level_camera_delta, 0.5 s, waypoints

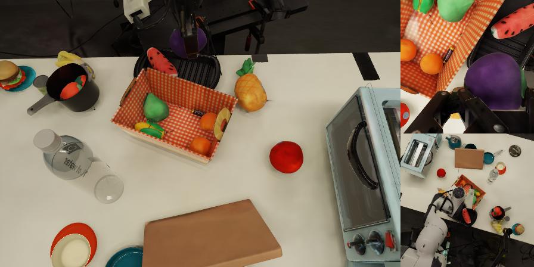R -30 438 448, 5 100 3, -16 -2 99, 61. Camera 631, -1 89 45, 100 2 0

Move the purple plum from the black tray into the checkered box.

R482529423505480499461
